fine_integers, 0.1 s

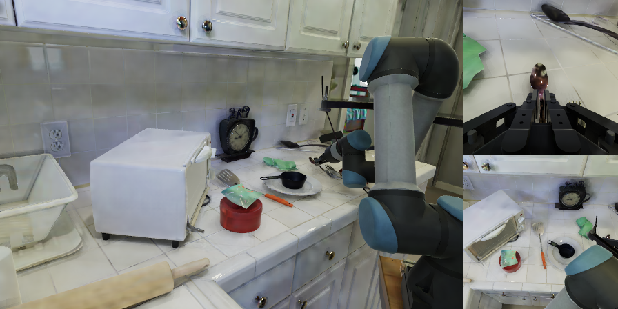R 381 -543 34, 50 -65 -57, -70 -69 17, 7. Camera 241 742 441, 38 -88 -30, -91 -41 5
38097,-54328,3441,22737,-8328,10721,708

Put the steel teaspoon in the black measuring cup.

39117,-54596,3579,22750,-8330,10734,0
